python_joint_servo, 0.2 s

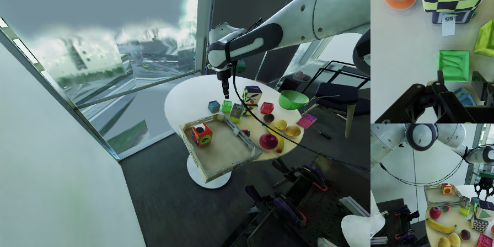R joints -2 52 -3 -63 -13 102 -38, 705 -104 112, -23 -25 -94, -71 70 -1, 41. Camera 311 446 516, 59 -37 -72, -54 -84 -1
arm.servo_j([-0.030, 0.910, -0.046, -1.101, -0.231, 1.775, -0.670])
arm.gripper.move(0.041)

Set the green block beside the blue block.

arm.servo_j([-0.027, 0.946, -0.045, -1.084, -0.224, 1.778, -0.649])
arm.gripper.move(0.080)
